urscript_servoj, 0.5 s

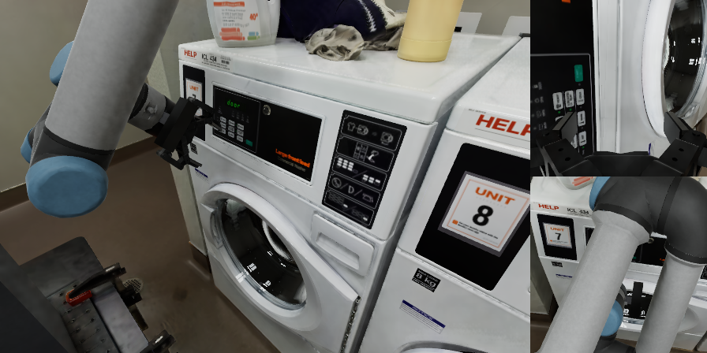R joints -195 -12 138 -258 -80 79, 451 63 -160, 68 0 -73, -73 0 -68, 85. Camera 140 -415 140, 59 57 -57, 68 -73 -3
servoj([-3.4023, -0.2077, 2.4134, -4.5094, -1.3933, 1.3801])
rq_move(1)

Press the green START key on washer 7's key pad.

servoj([-3.3717, -0.2606, 2.4522, -4.4488, -1.4250, 1.3912])
rq_move(0)
